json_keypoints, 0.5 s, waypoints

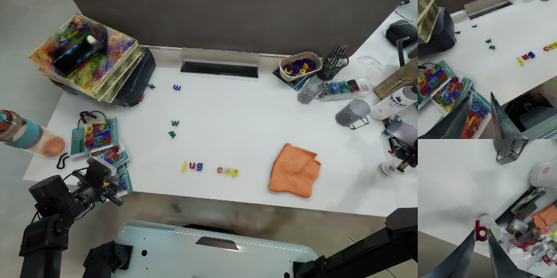R 392 -581 131, 19 -12 -98, 72 -66 22, 21. L 250 316 131, 70 -27 -66, -44 -89 -11, 32. Camera 157 11 739, 36 4 -93, 8 -100 -1
{"right": {"points": [369.9, -566.2, 247.6, 377.3, -566.8, 126.0, 407.0, -594.2, 135.0]}, "left": {"points": [165.8, 348.1, 209.9, 238.6, 293.1, 127.9, 261.4, 339.1, 133.5]}}

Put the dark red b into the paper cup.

{"right": {"points": [353.3, -623.0, 239.7, 363.5, -632.3, 120.1, 378.3, -645.1, 124.0]}, "left": {"points": [165.4, 348.9, 210.2, 238.0, 293.2, 128.4, 260.9, 338.7, 133.8]}}
